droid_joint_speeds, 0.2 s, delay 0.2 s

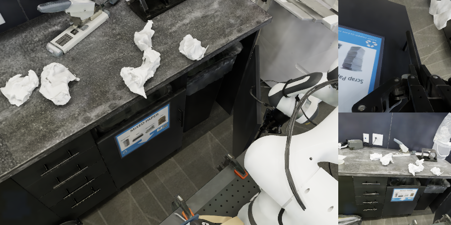R joints -86 75 20 -99 -12 156 -128, 273 -419 -290, 17 32 -93, -88 48 0, 13. Camera 6 334 942, 42 -32 -85, -61 -79 0

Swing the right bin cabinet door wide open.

[-0.02, 0.05, -0.01, 0.21, -0.06, -0.20, -0.21, 0.99]
